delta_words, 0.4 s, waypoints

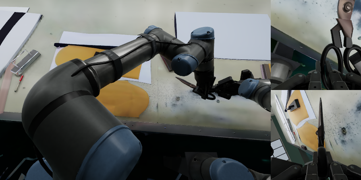R 381 603 292, -88 44 19, 35 85 -39, 16. L 337 595 250, 33 85 -41, 78 -1 62, 10. Camera 759, 0 90 43, 100 0 0

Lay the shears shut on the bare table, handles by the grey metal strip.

R open 26 L right 1 down 1 away 2 tipaway 0 close 10
